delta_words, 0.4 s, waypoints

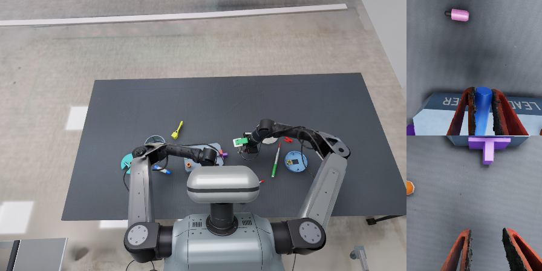R 190 1068 395, -26 97 -2, -13 -1 99, 23. L 9 1109 266, 2 100 -8, -98 0 -17, 14. Camera 1189, -2 92 40, 100 2 0

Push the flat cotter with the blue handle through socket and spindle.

R right 0 tipaway 0 open 1 L right 5 down 8 tipnear 1 ccw 1 close 14
